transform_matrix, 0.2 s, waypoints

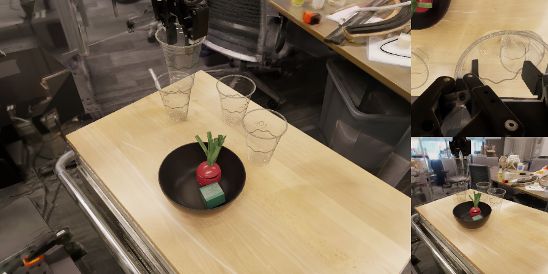R 555 107 243, 2 1 -100, -3 100 1, 54. Camera 211 -345 542, 48 53 -70, 74 -67 0
matrix: -0.999 -0.027 0.019 0.555 -0.027 1.000 0.014 0.107 -0.020 0.013 -1.000 0.243; gripper: 0.054

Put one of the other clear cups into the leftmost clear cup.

matrix: -1.000 -0.001 -0.005 0.584 -0.001 1.000 0.001 0.168 0.005 0.001 -1.000 0.226
